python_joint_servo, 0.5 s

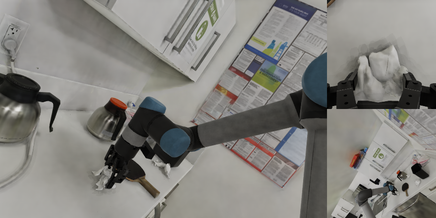R joints -169 -62 113 -141 -90 105, 512 236 34, -1 0 -100, -100 8 1, 50. Camera 52 648 430, 70 -69 -16, -52 -66 55
arm.servo_j([-2.952, -1.077, 1.967, -2.457, -1.568, 1.841])
arm.gripper.move(0.050)

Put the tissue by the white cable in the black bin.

arm.servo_j([-3.161, -1.200, 1.843, -2.207, -1.570, 1.548])
arm.gripper.move(0.031)
